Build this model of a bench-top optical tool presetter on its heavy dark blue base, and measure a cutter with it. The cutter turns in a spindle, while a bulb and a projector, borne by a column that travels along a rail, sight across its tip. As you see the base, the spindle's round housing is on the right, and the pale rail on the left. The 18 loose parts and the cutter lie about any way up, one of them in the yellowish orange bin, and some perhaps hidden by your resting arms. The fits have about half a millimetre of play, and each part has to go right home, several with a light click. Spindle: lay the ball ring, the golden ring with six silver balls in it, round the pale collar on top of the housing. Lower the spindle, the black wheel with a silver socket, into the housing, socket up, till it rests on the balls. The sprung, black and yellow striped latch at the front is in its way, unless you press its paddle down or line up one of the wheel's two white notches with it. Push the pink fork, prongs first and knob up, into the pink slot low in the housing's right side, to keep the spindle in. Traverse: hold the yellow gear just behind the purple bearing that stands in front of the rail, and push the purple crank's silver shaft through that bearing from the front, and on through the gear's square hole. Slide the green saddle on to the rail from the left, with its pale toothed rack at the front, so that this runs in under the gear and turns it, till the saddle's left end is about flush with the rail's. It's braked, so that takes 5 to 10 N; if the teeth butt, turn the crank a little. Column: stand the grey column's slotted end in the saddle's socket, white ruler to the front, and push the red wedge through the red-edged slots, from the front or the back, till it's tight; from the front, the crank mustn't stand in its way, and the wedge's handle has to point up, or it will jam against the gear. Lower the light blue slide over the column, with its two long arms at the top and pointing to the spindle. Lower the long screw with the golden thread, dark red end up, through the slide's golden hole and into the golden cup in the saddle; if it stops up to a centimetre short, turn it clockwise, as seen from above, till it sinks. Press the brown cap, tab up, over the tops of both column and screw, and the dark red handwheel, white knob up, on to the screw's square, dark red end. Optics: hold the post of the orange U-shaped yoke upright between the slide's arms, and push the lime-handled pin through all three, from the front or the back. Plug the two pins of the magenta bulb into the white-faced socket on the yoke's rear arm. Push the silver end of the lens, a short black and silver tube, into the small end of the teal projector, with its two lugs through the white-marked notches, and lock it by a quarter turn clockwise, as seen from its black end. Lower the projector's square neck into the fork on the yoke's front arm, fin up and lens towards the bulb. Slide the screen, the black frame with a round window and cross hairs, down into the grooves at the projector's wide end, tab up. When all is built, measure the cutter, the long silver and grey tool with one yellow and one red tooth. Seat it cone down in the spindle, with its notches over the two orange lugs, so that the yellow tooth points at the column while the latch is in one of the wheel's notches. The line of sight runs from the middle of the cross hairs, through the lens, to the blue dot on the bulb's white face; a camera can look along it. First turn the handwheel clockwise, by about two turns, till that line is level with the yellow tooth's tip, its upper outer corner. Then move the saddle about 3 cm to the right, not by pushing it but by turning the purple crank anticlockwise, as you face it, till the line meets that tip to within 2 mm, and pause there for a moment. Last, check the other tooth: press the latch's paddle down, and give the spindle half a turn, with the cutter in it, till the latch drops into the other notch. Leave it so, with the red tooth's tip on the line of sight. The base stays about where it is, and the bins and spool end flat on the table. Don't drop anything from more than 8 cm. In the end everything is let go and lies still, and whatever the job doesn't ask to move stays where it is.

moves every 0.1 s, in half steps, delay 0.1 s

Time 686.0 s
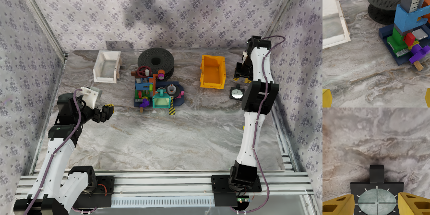C560 R601727413501600509598501478037 L433689367534559574591499459080

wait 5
R500518500502500499500
R499534498504500498500
R501526506509500496500
R507496534523500494500
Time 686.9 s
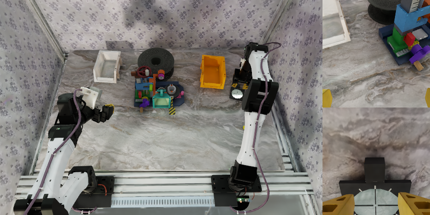C560 R600738406499600497598501478037 L433689367534559574591499459080

R510474550529500491500
R507484545525502493500
R507484539523502494500
R507490539521502493500
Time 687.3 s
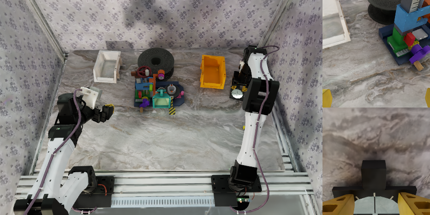C560 R600738407500600502598501478037 L433689367534559574591499459080

R507496539519500494500
R507502539519500494500
R507504539517502494500
R507508539517500494500
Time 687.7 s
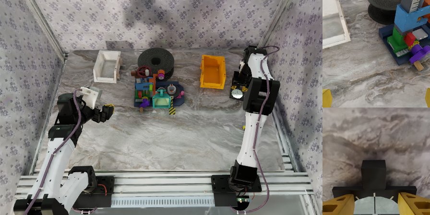C560 R600738407500600503598501478037 L433689367534559574591499459080

R507512539517500494500
R507512539517500494500
R507512539517500494500
R507512539515500495500
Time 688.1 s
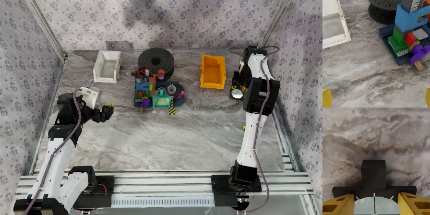C560 R600738408500600503598501478037 L433689367534559574591499459080

R507512539515502495500
R507512539515500495500
R507512539515500495500
R507512539515502495500
R507512539515500495500
R507512539515500495500
R507512539515500495500
R507512539515500495500
R507512539515500495500
R507512539515500495500
R500500500500500500500
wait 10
R501482502
R501464502
R503446501
R504430500
R505428496
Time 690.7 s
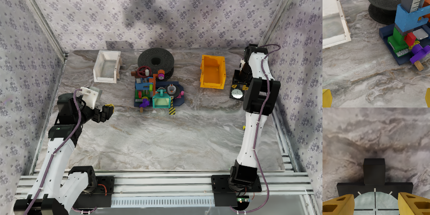C560 R601733409500600506598501478037 L433689367534559574591499459080

R501432488
R499458483492500501500
R497484479490500502500
R496504477488500503500
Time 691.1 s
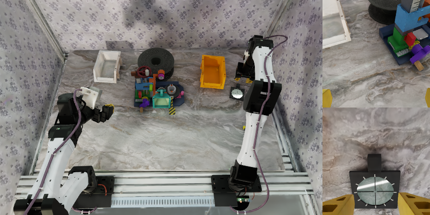C560 R601724410501600508597501477037 L433689367534559574591499459080

R497506484490500502500
R499506487492500501500
R498504490494500501500
R499500494
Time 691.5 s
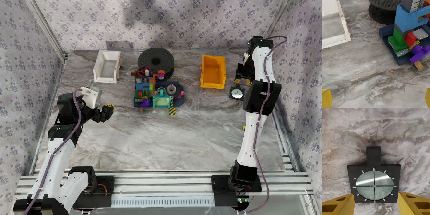C560 R601725408500600504597501477037 L433689367534559574591499459080

R499494498
R501492502
R501494502
hold
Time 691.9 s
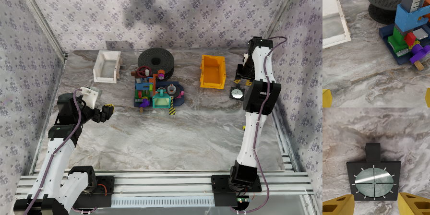C560 R601724408500600504597501477037 L433689367534559574591499459080

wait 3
R499508507502500499500
R500510513504500498500
R498512519505500498500
R498514521507500497500
R499514527510500498500
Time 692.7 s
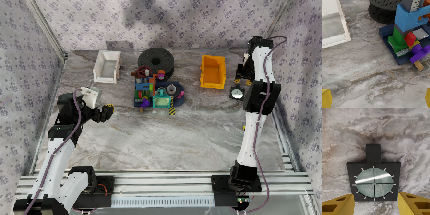C560 R601725408500600504597501477037 L433689367534559574591499459080

R501516530512500497500
R502514534514500496500
R500514529512500497500
R500512524510500498500
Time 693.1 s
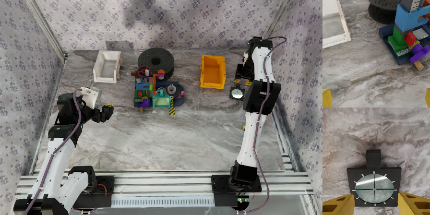C560 R601726410500600506597501477037 L433689367534559574591499459080

R500508520507502497500
R500504520507502497500
R500504520507502497500
R502504519507502497500
R501504517507500497500
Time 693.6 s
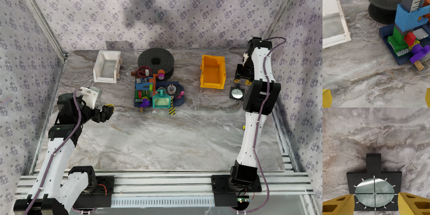C560 R602727411501600508597501477037 L433689367534559574591499459080

R499504512
R498504505
hold
hold
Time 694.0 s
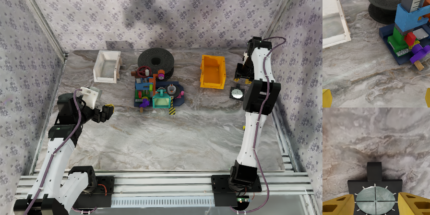C560 R602727413501599510597501477037 L433689367534559574591499459080

R497500497
R497498497
R497496499
R500494500
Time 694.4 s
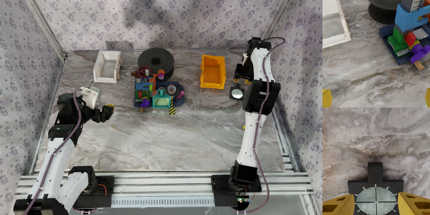C560 R601728412501600509597501477037 L433689367534559574591499459080

R502494499
R502494499
R502494499
R501514502
R500530504504500498500
R500530504
